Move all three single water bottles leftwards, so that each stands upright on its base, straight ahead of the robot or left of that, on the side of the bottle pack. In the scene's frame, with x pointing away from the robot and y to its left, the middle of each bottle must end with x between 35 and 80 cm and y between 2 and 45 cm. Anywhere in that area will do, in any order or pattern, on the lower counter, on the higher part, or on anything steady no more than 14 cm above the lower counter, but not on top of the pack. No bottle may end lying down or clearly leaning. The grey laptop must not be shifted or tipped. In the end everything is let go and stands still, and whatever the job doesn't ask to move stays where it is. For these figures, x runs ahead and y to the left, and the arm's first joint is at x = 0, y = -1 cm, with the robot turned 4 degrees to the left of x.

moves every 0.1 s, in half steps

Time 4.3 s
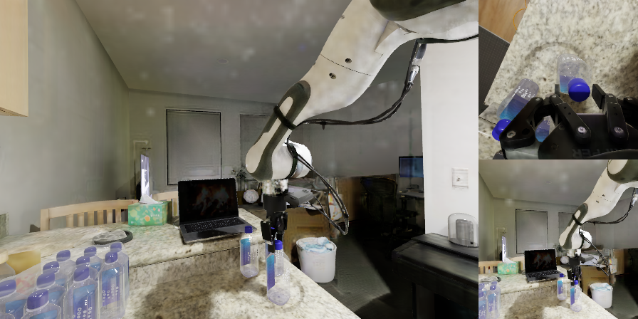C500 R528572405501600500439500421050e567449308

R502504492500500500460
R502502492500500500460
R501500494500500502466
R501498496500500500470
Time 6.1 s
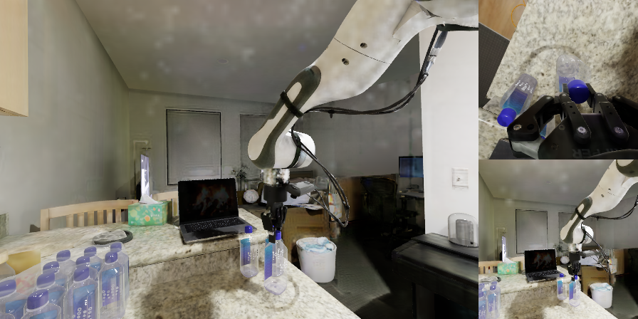C500 R527565403497600501440499420031e572447303

R509494504497502493490
R509496504497502493490
R509494506497502493490
R504496507
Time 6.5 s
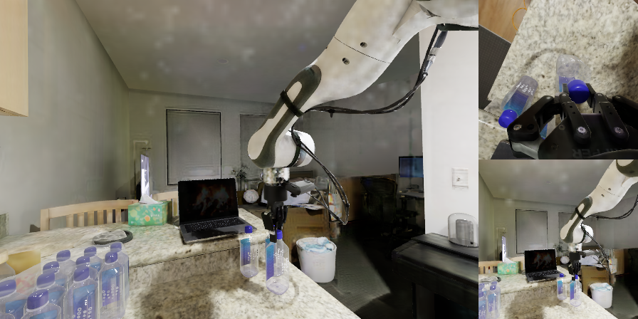C500 R528564403499600500439499421031e572447303

R503498507
R501502506
R501506504
R500506502
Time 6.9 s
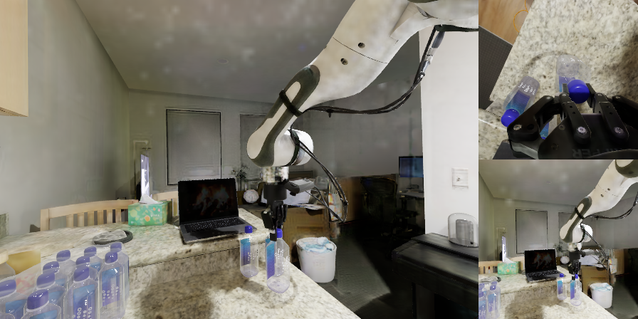C500 R528563404500600500439500421031e571448304

R500504502
hold
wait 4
R486496482
R473494467
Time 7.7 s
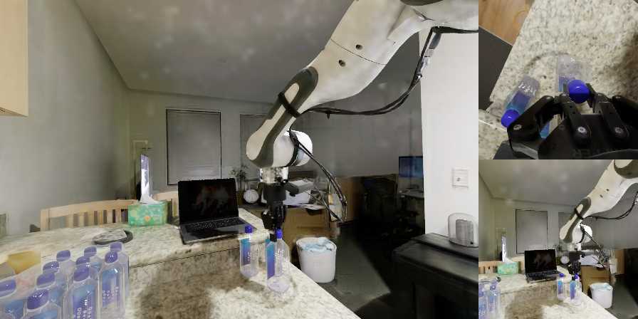C500 R528564404501600500439500421031e571448304

R456490444
R442488425
R439486411
R441484404
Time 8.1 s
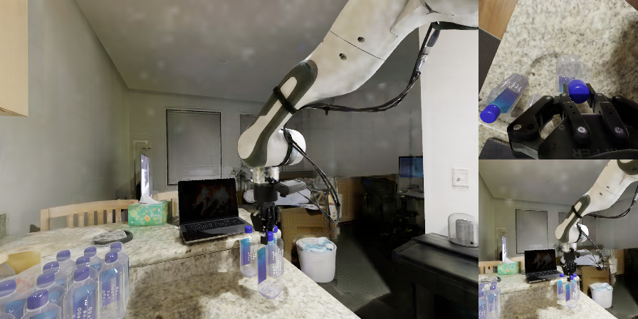C500 R519563396501600499439500421031e571447302

R445486405
R447488405
R448492406
R448494406
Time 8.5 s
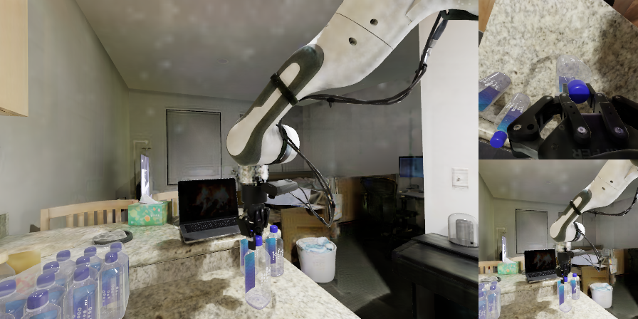C500 R509562385500600499439500421031e573446297

R448496407
R448498407
R449502410
R449504410
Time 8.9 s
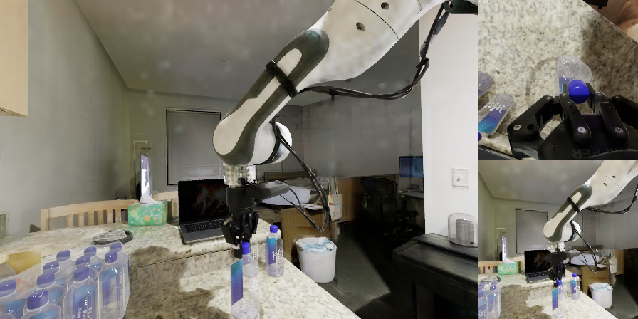C500 R500562373501600499439500421031e574446294

R449508412
R447508413
R450516418
R456520428
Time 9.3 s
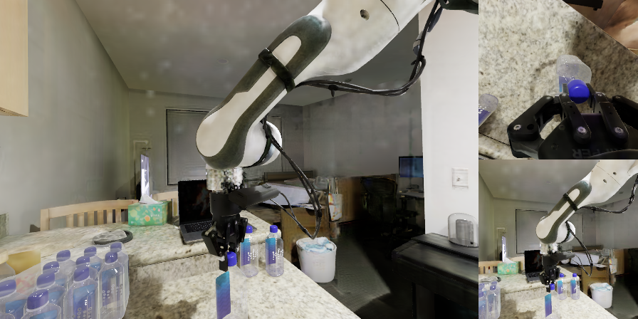C500 R492563362502600499439501421031e573446292

R463522440
R475518459
R482524471501500506490
R485530478501500506490
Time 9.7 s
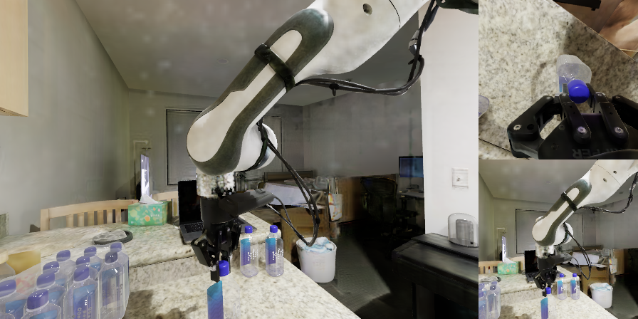C500 R489565357502600500440502420031e572446292

R487534478
R485534478
R484532480
R488530483
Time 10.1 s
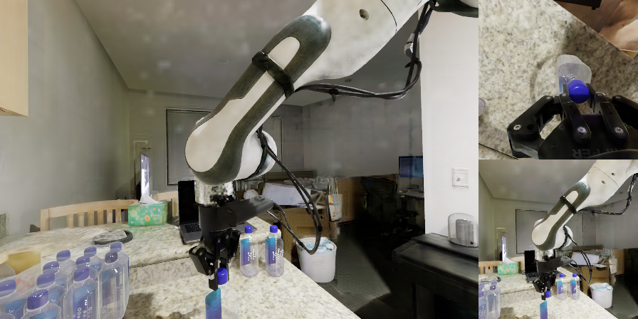C500 R488568356502600500440502420031e571446293

R489528485
R491528487
R491524487
R491520487
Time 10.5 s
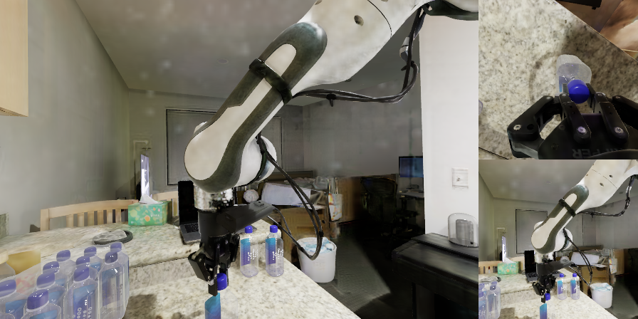C500 R488571356502600500440502420031e570446293

R493514488
R493510486499502506490
R493508486499502506490
R493508486499502506490
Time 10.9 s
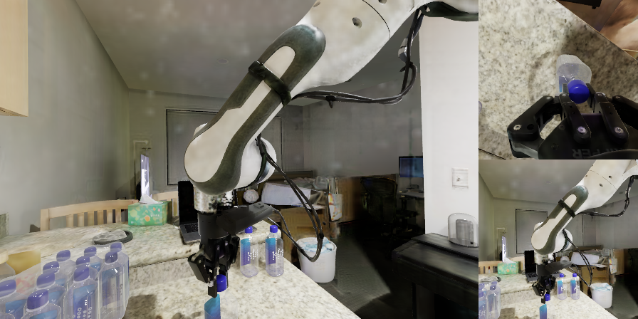C500 R487572356502600500440501420031e569446294

R493508486
R496504489
R497502493
hold
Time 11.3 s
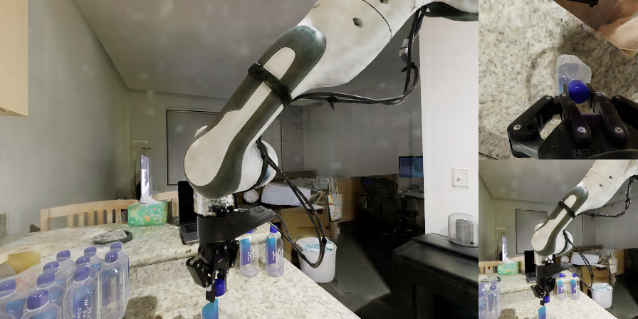C500 R487573354500600500439500421031e569446294

hold
hold
hold
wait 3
R502498500500500500534
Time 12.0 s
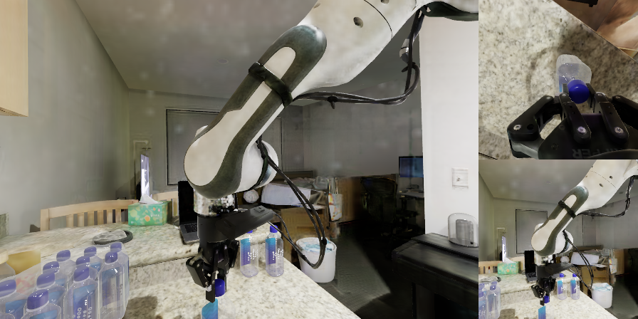C500 R487573354500600500439500421031e569446293

R502498500500500500534
R500498500500500500533
R502498500500500500524
R502500500500500500515
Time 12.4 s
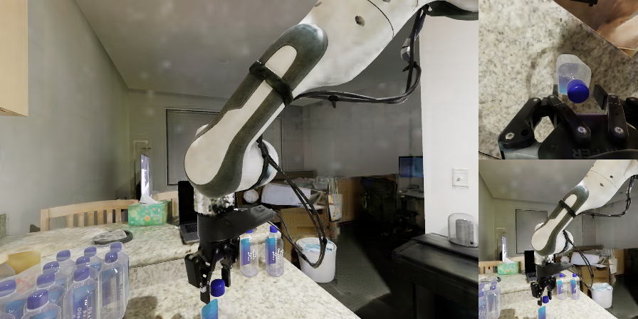C500 R487572354500600500439500421062e570446293

R502500500500500500505
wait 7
R500476502
R500450502
R502424509
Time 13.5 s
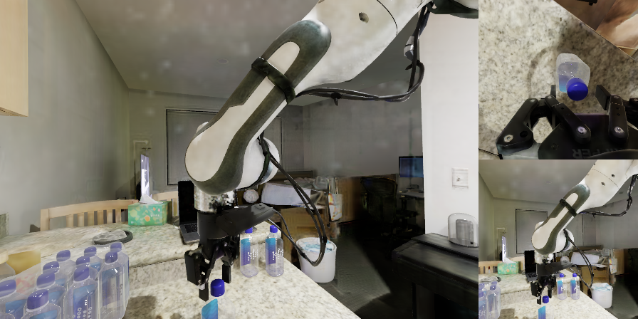C500 R486571354499600500439500421065e571446293

R506406516
R513412540
R520426564
R527456587
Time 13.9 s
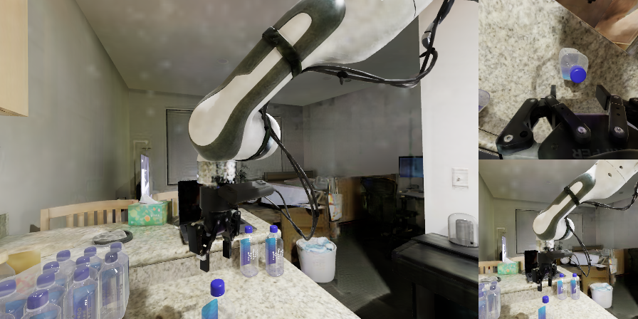C500 R487557359497600501438499421065e576446290

R530478598497498493500
R529496603498498491500
R526504607498498491500
R521508610498498491500
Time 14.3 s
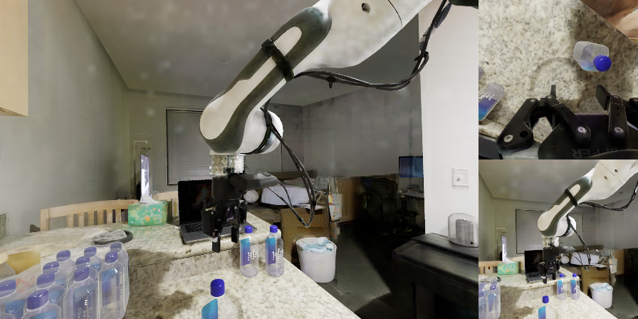C500 R492555371496600501438499422065e574446293

R521508612498496491500
R521508612498496491500
R521508610496496491500
R521508610496498491500
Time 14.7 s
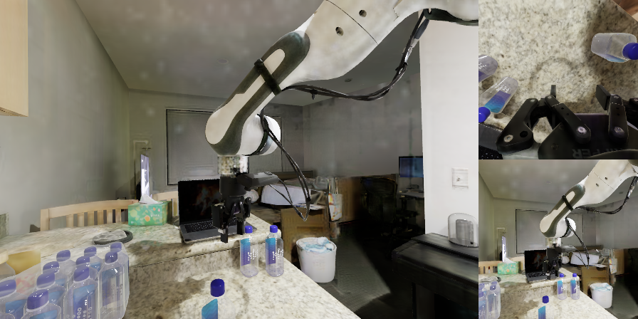C500 R495555386497600502438500421065e569447299

R519506609496498493500
R517506609495498495500
R517508609495498495500
R519508609495498495500
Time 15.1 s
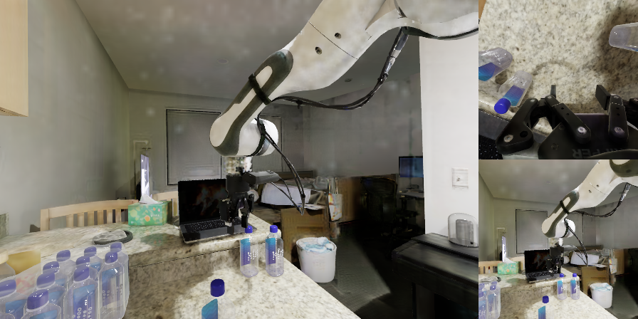C500 R499555400498600502438500421065e564449305

R519508609495498495500
R517510609495498495500
R517510609495498495500
R517512611495498495500
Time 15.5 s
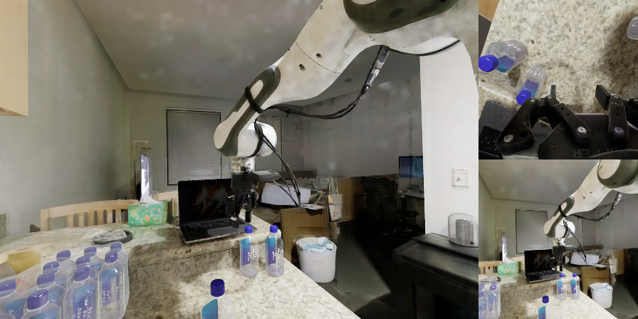C500 R502556414498600502438500421065e559452313

R519514611495498495500
R518514607495498495500
R514514596495498495500
R511514583495498495500
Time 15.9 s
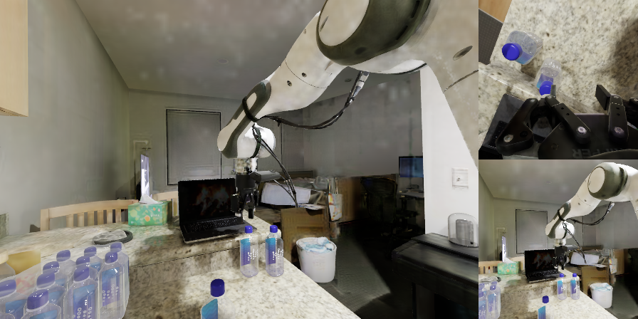C500 R505557427498600502438500421065e555456320

R505512559495498495500
R504510550495498495500
R504508544495498495500
R506506543497498497500
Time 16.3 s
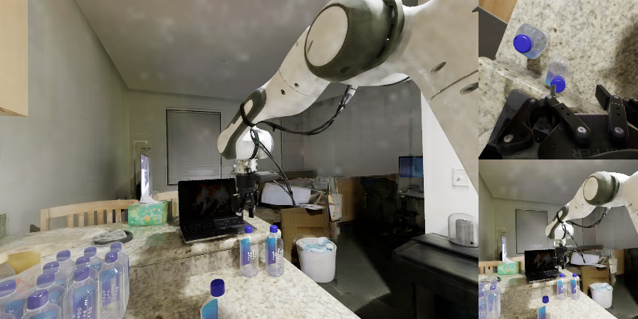C500 R506558433499600502438500421065e552459325

R507506539
R508508537
R507508532495498497500
R507508532495498497500
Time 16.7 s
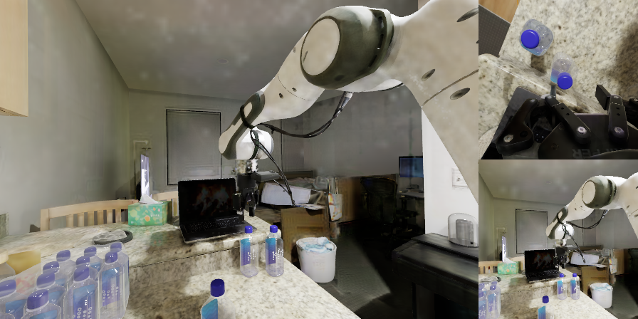C500 R507558436498600502438500421065e552461327

R507508532495498495500
R506508528497498495500
R503508521
R503508515
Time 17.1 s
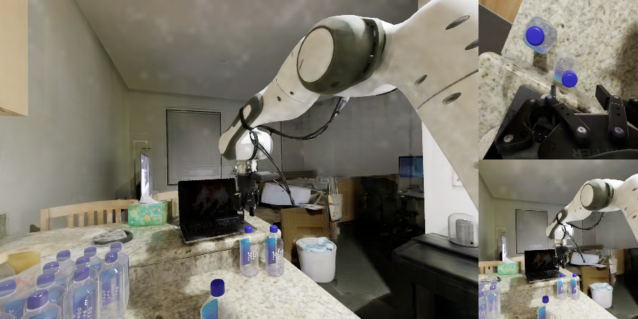C500 R507558438499600502438501421065e551462329

R503506513
R504506511
R504504511
R504504509
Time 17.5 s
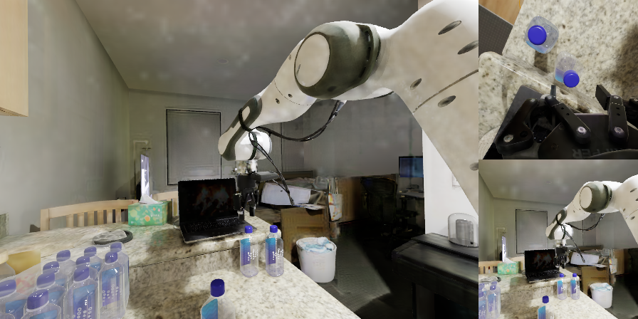C500 R507559439500600501439501421065e550463330

R503502507
hold
hold
hold
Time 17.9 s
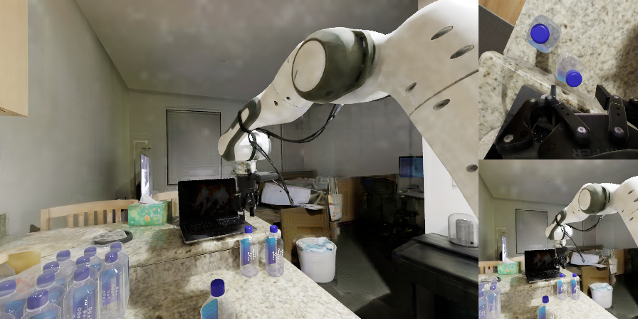C500 R507559440501600500439501421065e549464331

R499498496
R501498496
R501500496
R501500496
R501500496
R501500496
R501500496
R499522494
R500546492
R499568494
R496580499
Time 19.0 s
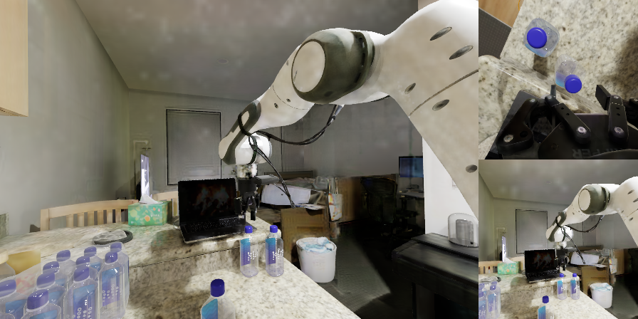C500 R508564439501600499439500421065e549465332

R493564503
R490552506
R490538506
R490524506
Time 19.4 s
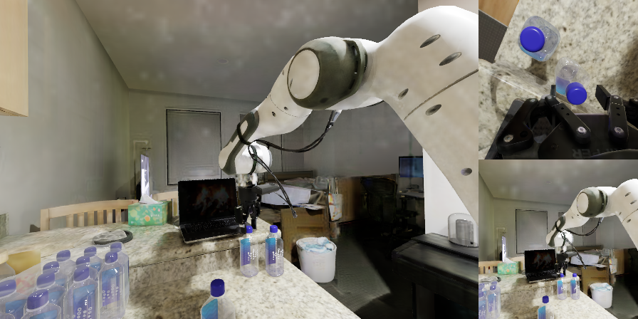C500 R509571439501600498439500421065e548466333

R490516506
R490510506503498503460
R490508506503498503460
R490508506503498503460
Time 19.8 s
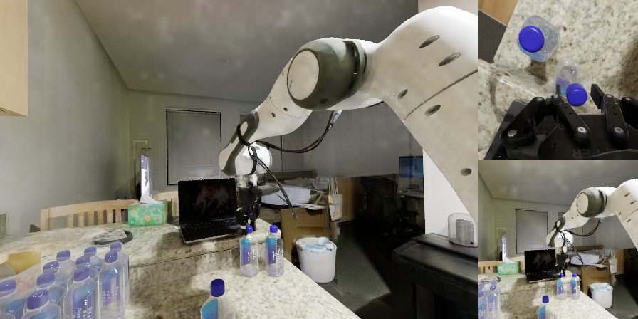C500 R509572439501600498439499421046e548467333

R490508506503498503460
R492508506503500503460
R495508503502500500469
R498508501502500500470
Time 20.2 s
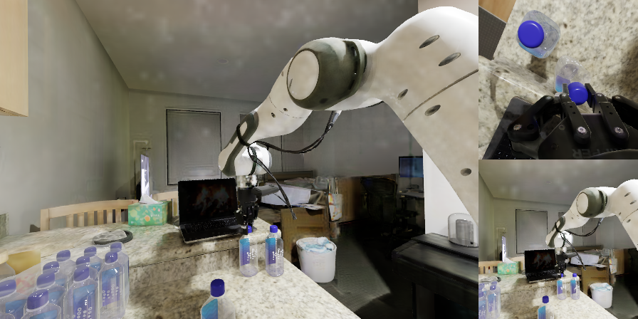C500 R507572439500600500439500421031e548467333

R500508500500500500470
R500508500
R500508500
R500508498
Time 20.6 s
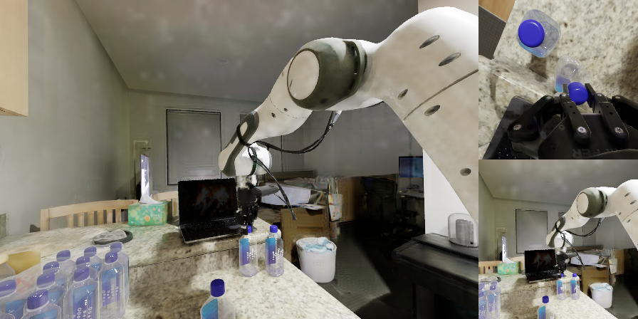C500 R507572440500600500439500421031e548467333

R500506498
R500494498
R500482498
R500460498
R500438498
R500438498
R503446495
R506458491
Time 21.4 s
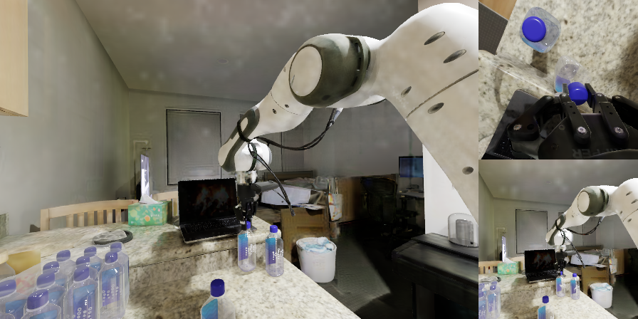C500 R506568441499600501439500421031e549466332

R508470492
R508474492
R508476492
R508476494
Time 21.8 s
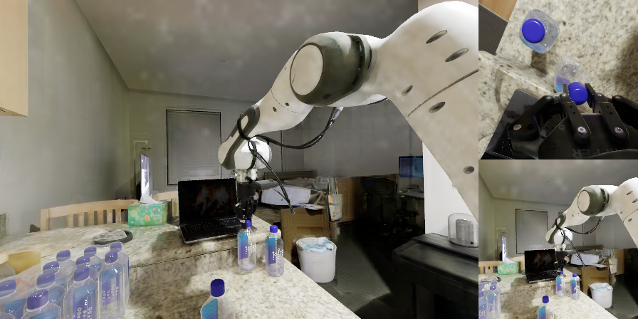C500 R506566440499600500439499420031e549465332

R507482497
R508490500
R508498502
R506502501
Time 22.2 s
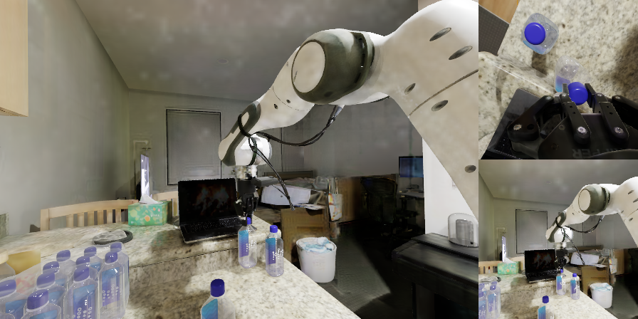C500 R507563439499600499440499420031e549465332

R504504501
R502504500
R500504500
R500504500
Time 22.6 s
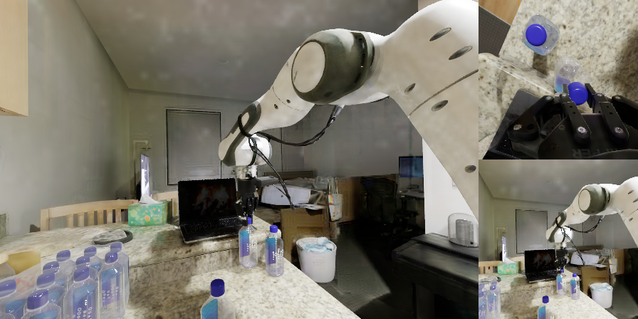C500 R507563439500600500439500421031e549465332

R500504500
R500504500
R500504500
R498504500
R498504500
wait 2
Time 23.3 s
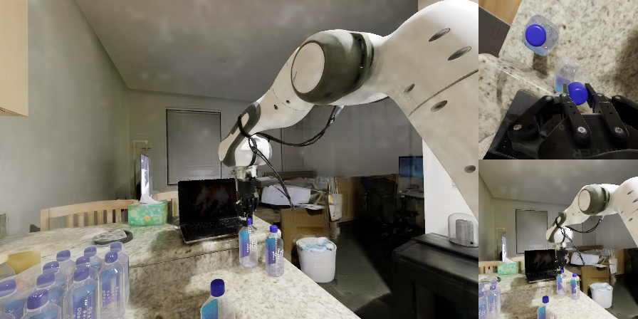C500 R508564439500600499439500421031e549465332

hold
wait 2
R482496490
R464494477
R443492462
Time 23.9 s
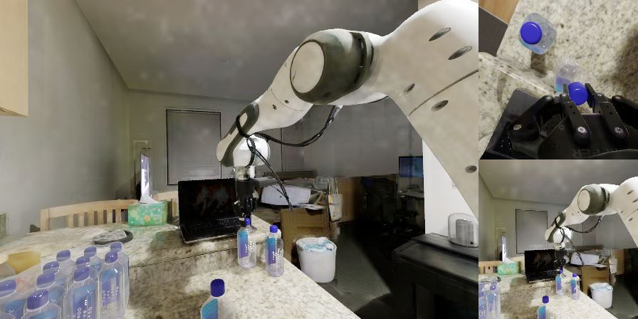C500 R505564438501600499439500421031e548465331

R430488450
R425484443
R424482439
R427482437
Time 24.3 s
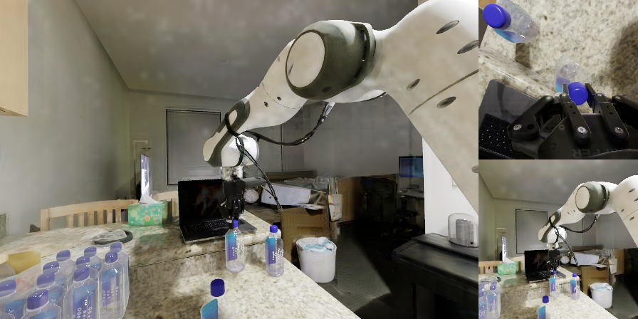C500 R493563431501600500439501421031e545464328

R429482436
R429484436
R429486436
R429488436
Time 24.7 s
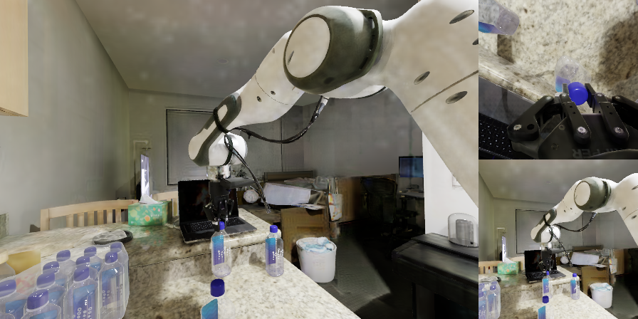C500 R481562423501600500439501421031e543464325

R429490436
R428492438
R428494438
R428496440
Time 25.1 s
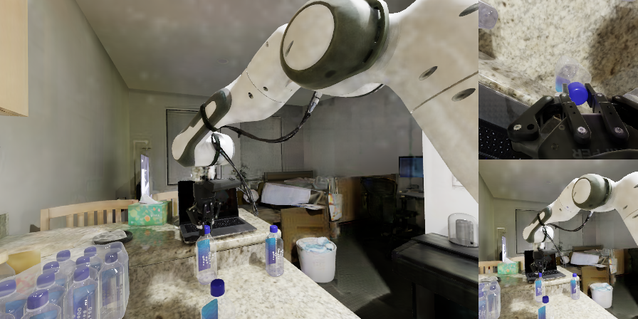C500 R470562414501600500439500421031e540464322

R426498441
R425500445
R422502447
R426510456
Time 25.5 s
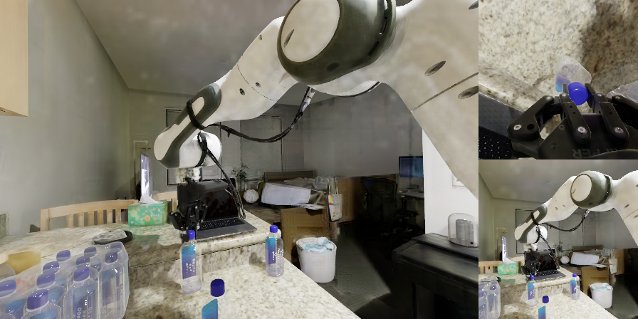C500 R459563404501600499439500421031e538464320

R432516465
R440520475
R457516492
R467518500
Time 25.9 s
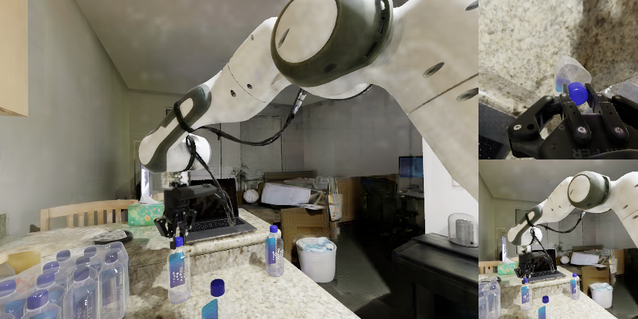C500 R452566398501600499439500421031e535465319

R474520504
R476522505
R477522503
R477518503
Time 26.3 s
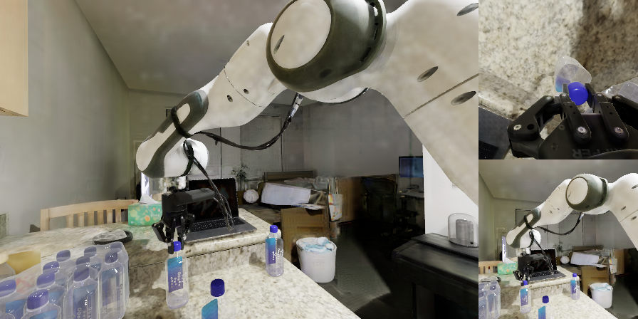C500 R451569398502600499439500421031e533467320

R479516503
R483516504
R485516505
R485514505
